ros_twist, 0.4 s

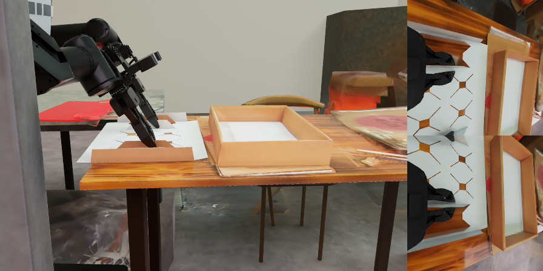R 301 141 16, 49 10 -87, 11 -99 -5, 15. L 269 382 17, 50 1 -86, 12 -99 6, 16. Camera 480 -831 292, -4 97 -25, 100 5 0

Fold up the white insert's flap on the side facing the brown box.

right_twist: {linear: {x: 0.002, y: -0.007, z: 0.001}, angular: {x: -0.09, y: -0.01, z: -0.01}}
right_gripper: {position: 0.000}
left_twist: {linear: {x: -0.001, y: 0.010, z: 0.006}, angular: {x: 0.10, y: 0.01, z: 0.00}}
left_gripper: {position: 0.015}
